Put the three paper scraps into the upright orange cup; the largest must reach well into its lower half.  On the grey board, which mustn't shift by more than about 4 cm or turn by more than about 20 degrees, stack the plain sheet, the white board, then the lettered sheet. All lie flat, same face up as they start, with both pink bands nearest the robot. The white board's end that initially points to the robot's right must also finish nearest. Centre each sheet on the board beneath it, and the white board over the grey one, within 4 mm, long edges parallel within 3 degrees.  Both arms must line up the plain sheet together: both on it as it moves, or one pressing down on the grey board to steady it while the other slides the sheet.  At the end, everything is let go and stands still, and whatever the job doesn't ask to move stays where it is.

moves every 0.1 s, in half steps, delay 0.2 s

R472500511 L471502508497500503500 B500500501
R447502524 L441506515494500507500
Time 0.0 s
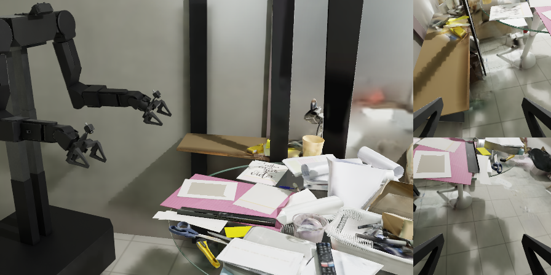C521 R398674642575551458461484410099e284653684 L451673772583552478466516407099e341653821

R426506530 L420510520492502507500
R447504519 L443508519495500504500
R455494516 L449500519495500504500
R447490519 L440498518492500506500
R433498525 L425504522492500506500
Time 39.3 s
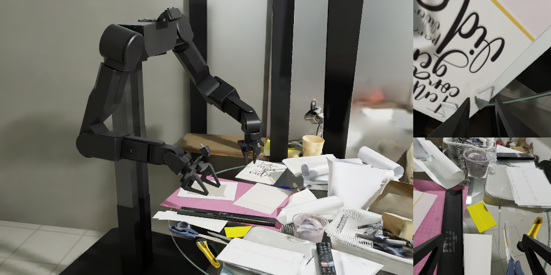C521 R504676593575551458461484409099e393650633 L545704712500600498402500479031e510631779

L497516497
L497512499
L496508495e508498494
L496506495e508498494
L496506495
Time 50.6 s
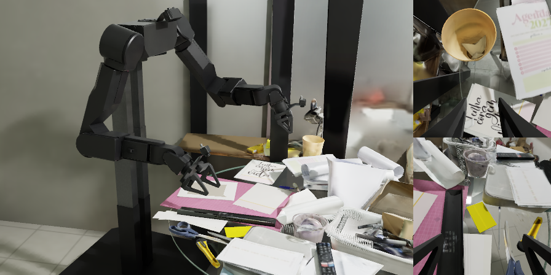C521 R504676592575551458461484409099e393650633 L584665708541591497483505402039e520629769

L443542536512534514500
L441546539513534512500
L442544543513534512500e490464560
L439542542514534514500e495460556
L444540547518536512500
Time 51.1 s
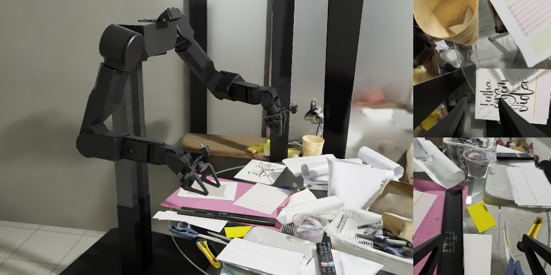C521 R504676592575551458461484409099e393650633 L575670711532594491456507411039e518624780

L449536534512534513500
L451538533512534514500
L454540536514534514500
L460542540514532514500e507466523
L462552539514532514500e511470517
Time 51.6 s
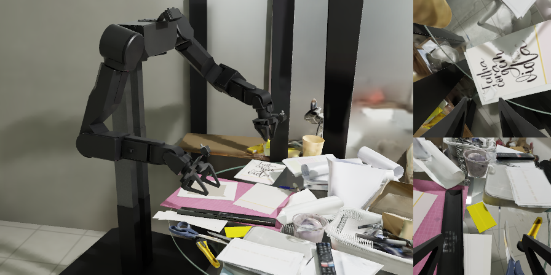C521 R504676592575551458461484409099e393650633 L564677715520598490428508431039e518617788

L472554544515530511500
L488536535511516506500
L492534533511514506500
L494534528509518507500
L497534529511516506500
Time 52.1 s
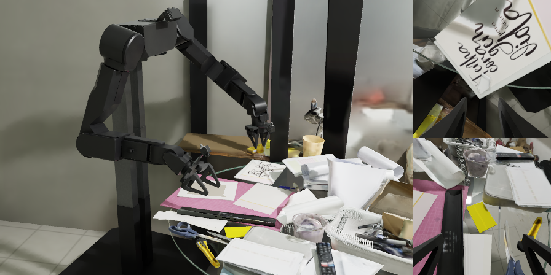C521 R504676593575551458461484409099e393650633 L554687718507599493411503454039e520614789

L500526526510510503500
L499520520508510503500
L499520518506512504500
L500520515505510502500
L497520514507510501500
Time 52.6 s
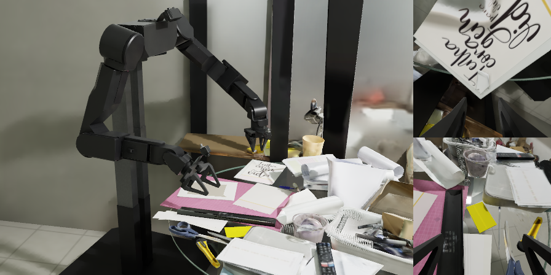C521 R504676592575551458461484409099e393650633 L553692721502600496406501466039e522613788

L496522510508510503500
L497520508506510504500
L499516509503506503500
L500510511
L500506511
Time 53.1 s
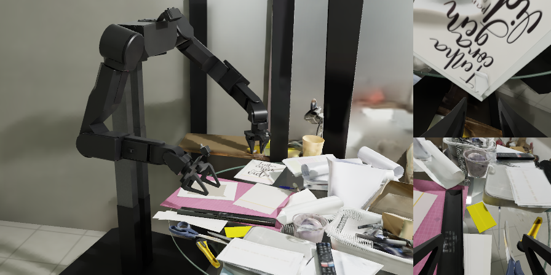C521 R504676592575551458461484409099e393650633 L552696721499600498404498473039e523613787

L499504509
L499504509
L499504509
L501504508
L501502508
L502502506
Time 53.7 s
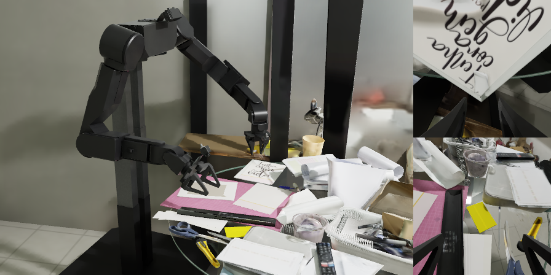C521 R504676592575551458461484409099e393650633 L552696722499600499404498473039e523613786

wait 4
L501514497502498499500
L502526495502494499500
L498532490498494501500
L491530484498496501500
L488528492
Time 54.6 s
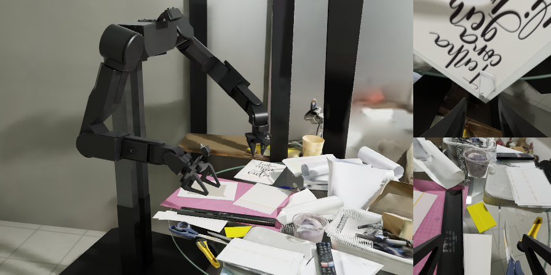C521 R504676592575551458461484409099e393650633 L554700722501600499404500471039e523614785

L489520494
L488520496
L488522496
L485522495
L482522494
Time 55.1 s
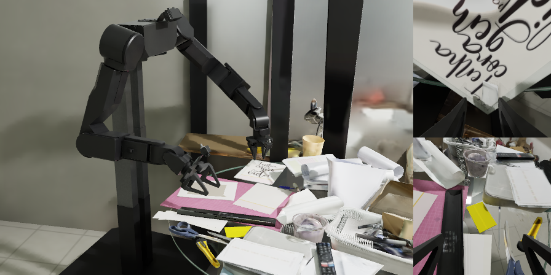C521 R504676592575551458461484409099e393650633 L556703722502600500405502469039e524616783

L483520496
L484518498
L484514498
L483512496
L482510494
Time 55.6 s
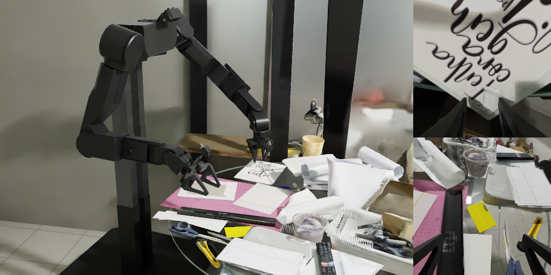C521 R504676592575551458461484409099e393650633 L556705722502600500405502469039e524617782

L482510494
L483510496
L487506501
L494502500
hold
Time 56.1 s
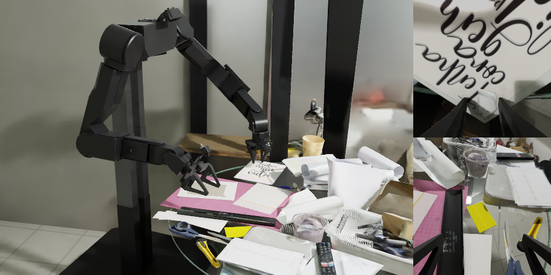C521 R504676592575551458461484409099e393650633 L554706721501600500405500469039e523618782

hold
L498500501499498503495
L498500501501498502495
L498500501500498500494
L498500501498500501494
L498498501499500503494
L501498502500498500494
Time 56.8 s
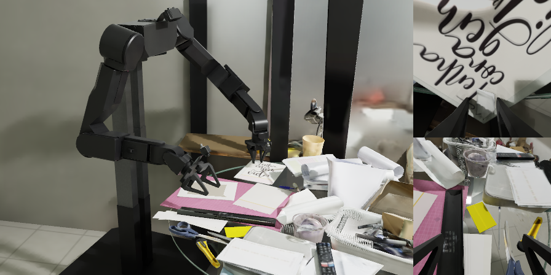C521 R504676592575551458461484409099e393650633 L554706721500600500405500469031e523618782

L503498503500498500494
L501500502500500500494
L503498501500500500494
L502498504500498500494
L503498503500498500494
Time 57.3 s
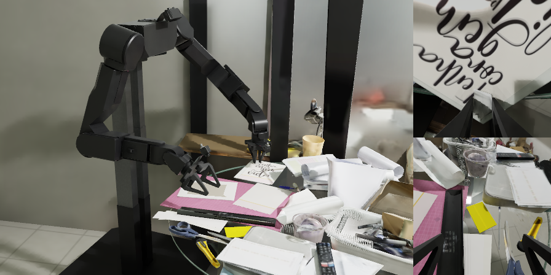C521 R504676592575551458461484409099e393650633 L553706721500600499405500469022e523618782

L501500502500500500495
L500500500500500500495
L501500502502500499507
R506498508496492500500 L501496502
R513496516489482500500 L503492501
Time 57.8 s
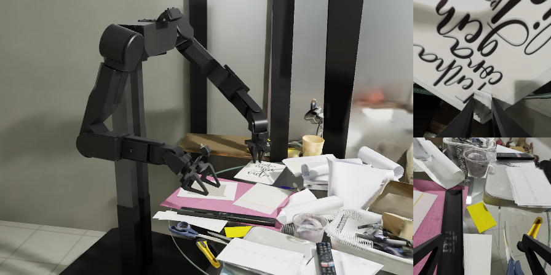C521 R504676592575551458461484409099e393650632 L553706721500600499405500469021e523618782

R514496518485478500500 L502474499
R516498524485478500500 L501458497
R515504526487480501500 L507450497494486492500
R515504526487478501500 L516452496490470487500
R514504523487478501500 L505458496488466487500
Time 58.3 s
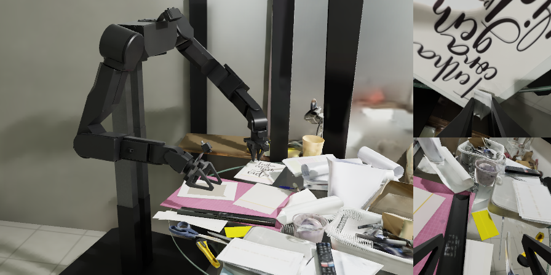C521 R508673597582545466475474407099e392648627 L553701721501600500407501464021e522617784

R515502520486478502500 L501462493490468487500
R517502521486478502500 L503458492489468485500
R522498521487478501500 L507456491489468483500
R520498522487480501500 L508456493489468485500
R519498520487480499500 L508456494491468484500
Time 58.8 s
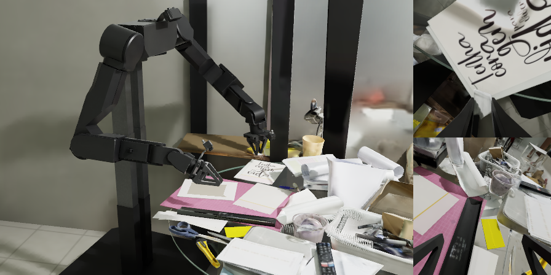C521 R511673603588542477493464407099e392647621 L555694721513599495424506435021e516619789

R518500523487478499500 L511454491491468482500
R519502520485478500500 L508452482489468483500
R519500520485478500500 L511454478488468486500
R518500523487478501500 L511456468485470485500
R517500521486480502500 L516458470487468484500
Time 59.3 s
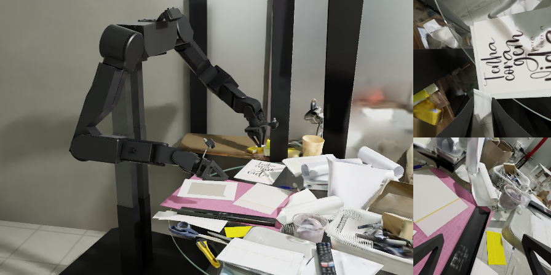C521 R515672608591538487507454412099e394645614 L557686723526597497448511415021e512621790

R518500518485480500500 L516460472488468486500
R519500520487480499500 L534454467488470486500
R516502517487480501500 L549446462488472486500
R512502513492486501500 L551450466490480487500
R510500509492488501500 L566446466492482486500
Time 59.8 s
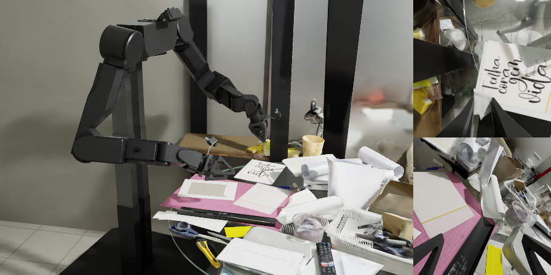C521 R520671614593537501523443421099e398644608 L562678720537593500479508403021e511627784

R509502511491488499500 L571450473495480487500
R512500513491486499500 L581446465493480488500
R509502507494490500500 L561454471494486490500e546482464
R509500507492490501500 L561456475495484489500e547478466
R511502511490488502500 L564456476495482489500
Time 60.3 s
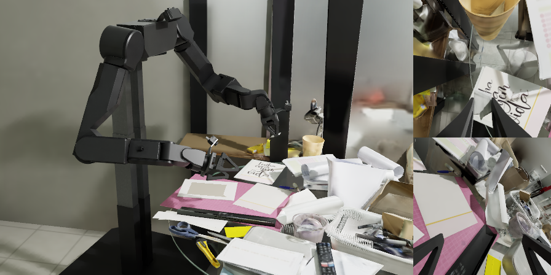C521 R522671617593537508530439427099e401643603 L575669714544590502496504400021e518628775

R512500514489486500500 L573450472495478487500
R513498512491486499500 L578458468494484490500
R512502513491484499500 L583468477495490493500
R511502511489486500500 L584472489496488495500e539472464
R511502511490488502500 L585482497498492494500e535474469
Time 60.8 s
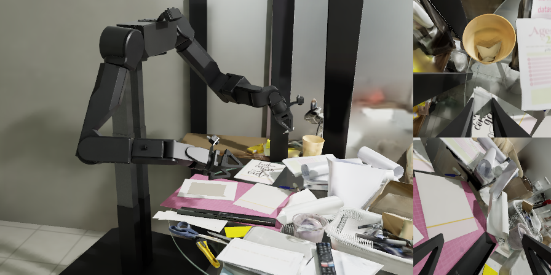C521 R524670621592537516538433436099e405642600 L590664710548588506510502400021e526625766

R512500513489486500500 L586492499500498494500
R513500512489486500500 L578508500
R509502505494492500500 L556502501
R507502506494492500500 L543506500
R506504508494490500500 L534518495
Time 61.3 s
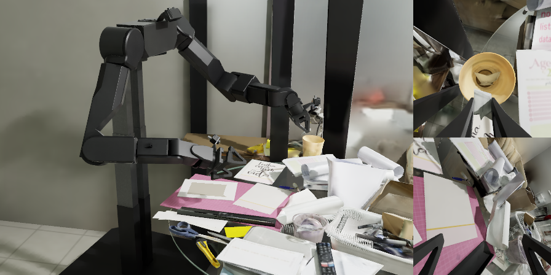C521 R527670624590538522544429445099e409641596 L605666712549587507512502401021e531622760

R509502505494490500500 L529526492
R507502501494492500500 L524520490
R505504502494494500500 L523510493
R503504503494496500500 L522502491
R503502501 L519492488
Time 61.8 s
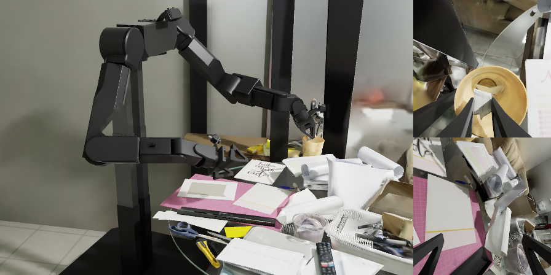C521 R528670626588539527547427451099e412640594 L610674713549587508513502401021e531623756

R505502502496494502500 L517488484
R509500505496492500500 L517488482
R510498504493492499500 L517492482
R507502506494492500500 L515494483
R505504507492490501500 L513496484
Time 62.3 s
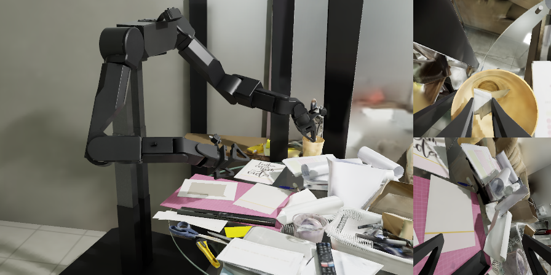C521 R529669627587539530549425455099e413640593 L612677713549587508513502401021e531624755

R504502500494494500500 L513490484
R503502497 L511486485
R501504497 L511482485
R501504497 L511482485
R501504497 L511482485
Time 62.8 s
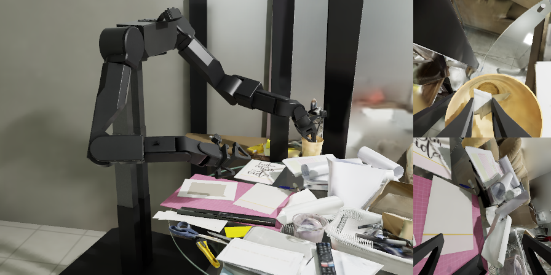C521 R530669629586540532551424460099e416639592 L612679713549587508513502401021e531624753

R501504497 L512482487
L508486493
L503494497
hold
hold
R502502499494492500500 L500500500500500500514
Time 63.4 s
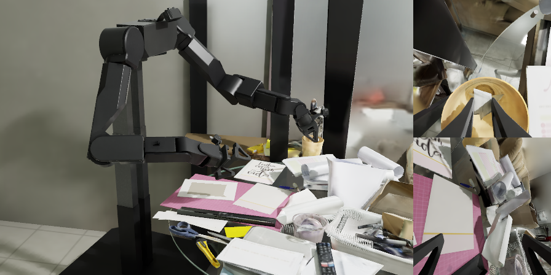C521 R530670628586540532551424460099e416638591 L614677712550586507513500401021e532623753

R506504498489482500500 L500500500500500500511
R508504494487480499500 L500500500500500500507
R509506490485480500500
R506510498487480501500 L497474499
R507508495487480501500 L493448499
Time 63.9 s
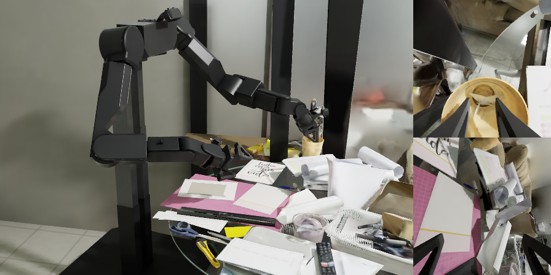C521 R531670628582542539554421473099e420636587 L614677712550586507513500401032e532623753

R507508495487480499500 L494422496
R507508495485480500500 L496410506503504492500
R506508498489484500500 L472434511504506494500
R506504498491486499500 L450460503502510495500
R504508498492486501500 L429480495503514497500
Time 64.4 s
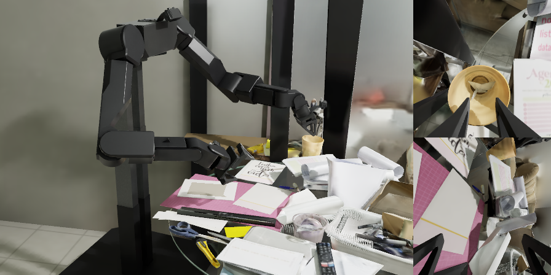C521 R533672628573547549557418495099e427631581 L609664710547588506514499401032e532621756

R501504497494492502500 L443506504504510500500
R505502496494492500500 L445508499504508500500
R502504499493488499500 L439500495504506500500
R506506498491488499500 L423502482504510500500
R503502497496494500500 L447508491504508500500
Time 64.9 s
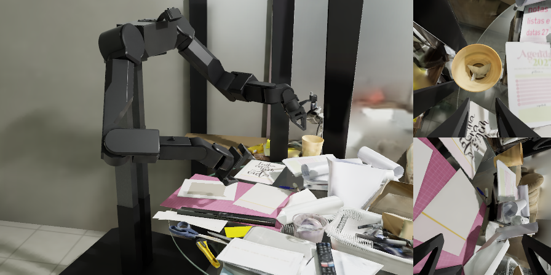C521 R534673628567551554557418506099e431628579 L596660706548588503508498400032e530622761

R504502498496490500500 L456512483505516502500
R502506499491486499500 L454514471504522505500
R507504495491488499500 L452516468504522505500
R506502498494488500500 L450520462504518505500e507494495
R504506498491488499500 L449524454504518505500e509494485
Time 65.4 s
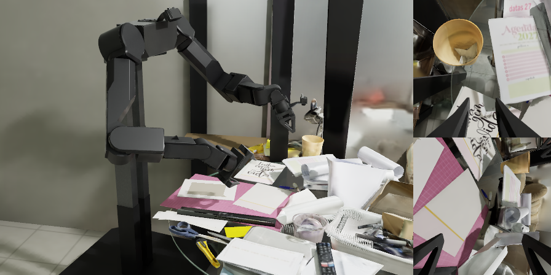C521 R534674628563554557555418516099e434626577 L586661699546589498497499400032e529623762

R504506498491488499500 L446518442504524505500
R502502499496492500500 L474498457500514500500
R503504497494492500500 L470498454500514500500
R501504497492488501500 L462506449501518502500
R506504498491486499500 L454510435502522504500e513496464
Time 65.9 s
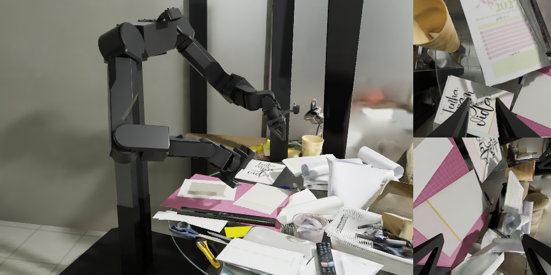C521 R535675628556558559552420528099e439623576 L575666688540591494484501401032e530623757

R506502498495492498500 L468504453501514502500e517488474
R502506499496492500500 L471500456500516500500
R501506502494488500500 L465506452501518502500
R504504500491488499500 L450514436500522506500
R506500500496494500500 L463508452500516504500
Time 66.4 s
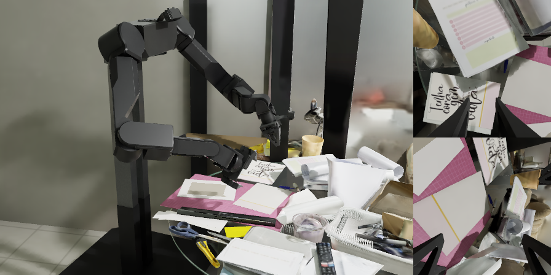C521 R535676627550561561549422539099e442621575 L567669677537592490471501404032e532623751

R503504503496490500500 L479522465501510502500
R502506504494486500500 L486540467503510501500e501504470
R505504502491488499500 L477554460504510505500e496508463
R510512504493488499500 L486562467505510502500
R509524507496486500500 L501568476503506501500
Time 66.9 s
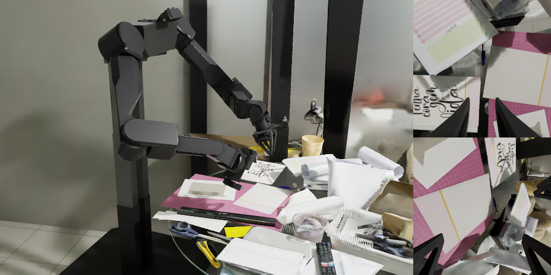C521 R536677626545566561544425549099e446619574 L559675664532593485459499409032e531626743

R512534502494488500500 L506580493
R511522511496492502500 L496568506507498506500
R509520516498494501500 L492560506505500507500
R508520514499494498500 L496550500
R506524515500494500500 L494552502
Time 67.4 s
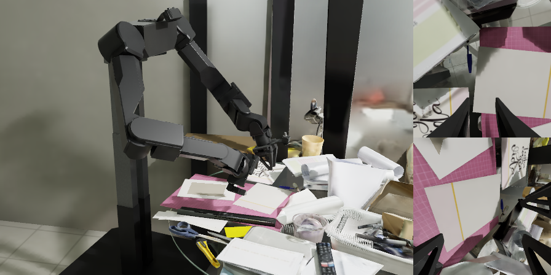C521 R537683624540569560539428557099e450618575 L562686658533593483455500411032e528629736

R505520513 L488548503504500505500
R508516514500496500500 L491542504
R508512514 L492534506
R507508517 L490532506
R505508517502496499500 L488532507
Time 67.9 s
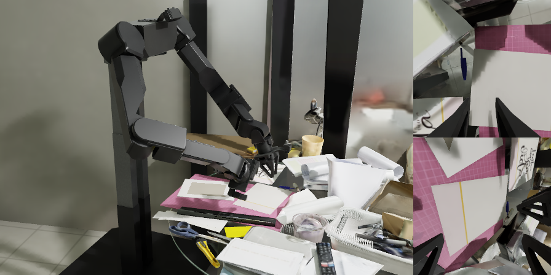C521 R537688623538570560538429559099e452619576 L563693656532593483454500411032e527630733

R504508516 L487532505502502506500
R507510517500496500500 L487532505
R507504517 L490526508
R506500519 L488520507
R505498517 L488516507
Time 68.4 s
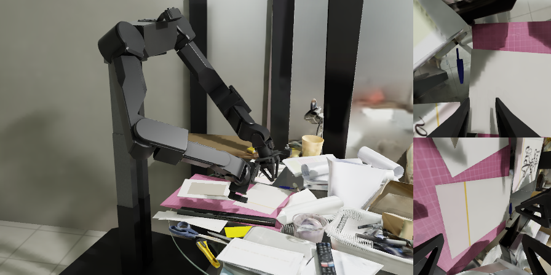C521 R538690623537571560537430561099e453619577 L563696656531593483454500411032e526631732

R505498517 L487516505
R505498517 L488516507
R505498517 L486514508
R504498516 L490512506
R501498508 L495506504
hold
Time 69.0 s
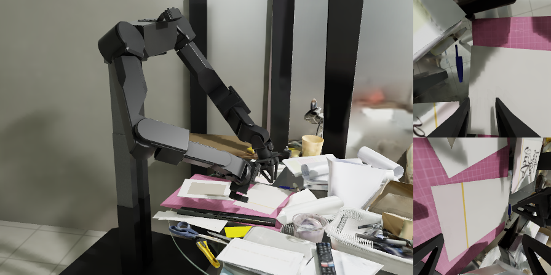C521 R538690625537571561536429561099e454620578 L562698656530594484454500411032e525632732

hold
hold
R494512502 L496512502500500500469
R490522502 L492522501500500500469
R487528501 L488528503503498501482
R484532502 L488524498
